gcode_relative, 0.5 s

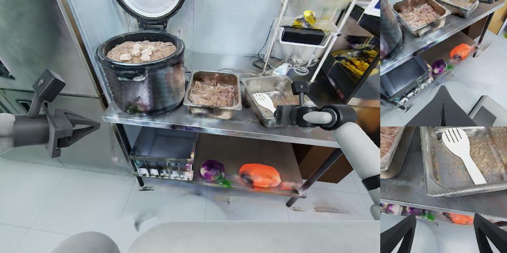R 585 -291 170, 77 -1 -64, 0 -100 1, 64. L 358 271 338, 59 -64 -50, -74 -67 -1, 0. Base. Camera 65 61 635, 70 0 -71, 0 -100 0

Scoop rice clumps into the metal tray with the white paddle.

T1 G91 G1 X0.0 Y0.0 Z0.0 A0.0 B0.0 C0.0 S63.2
M100 (base) 19.3 15.4 -0.4
